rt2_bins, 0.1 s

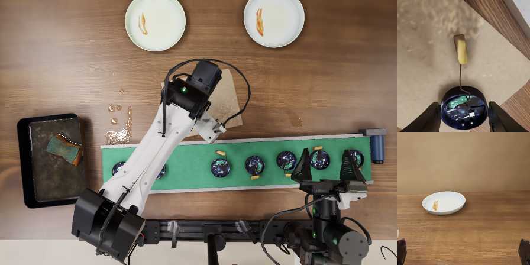R 246 -265 185, 100 -4 -5, -4 -100 -1, 94. L 347 60 63, -1 1 -100, -78 62 2, 38. Camera 288 32 749, 1 0 -100, 0 -100 0

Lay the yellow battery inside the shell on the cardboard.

0 128 128 128 128 128 128 0 123 121 123 128 128 136 166
